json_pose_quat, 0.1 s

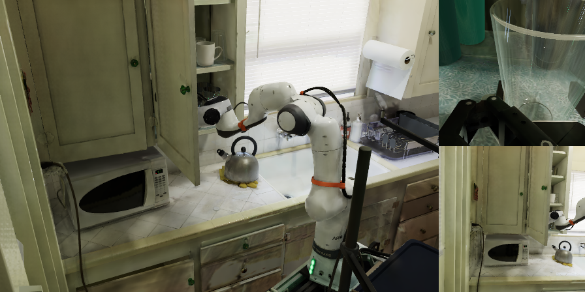R 810 88 422, 92 -19 -34, -20 -98 0, 74. Camera -649 1148 1142, 67 -60 -43, -67 -74 0
{"arm": {"position": [0.810, 0.088, 0.422], "rotation": [0.060, 0.816, -0.082, 0.570], "gripper": 0.074}}

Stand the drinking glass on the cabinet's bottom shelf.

{"arm": {"position": [0.823, 0.086, 0.416], "rotation": [0.052, 0.816, -0.071, 0.571], "gripper": 0.033}}
